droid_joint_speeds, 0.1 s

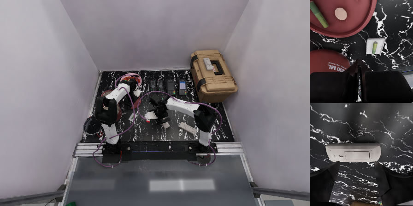R joints 53 107 80 -58 -12 -66, 213 -23 59, -10 18 -98, 87 50 0, 72. L joints -17 108 83 -68 -1 15, 291 228 71, -4 2 -100, -52 -85 0, 0. Camera -179 32 952, 50 0 -86, -1 -100 0

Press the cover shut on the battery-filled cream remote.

[0.00, 0.01, 0.01, -0.02, 0.00, 0.00, 0.22, 0.00, 0.00, 0.00, 0.00, 0.00, 0.00, 1.00]
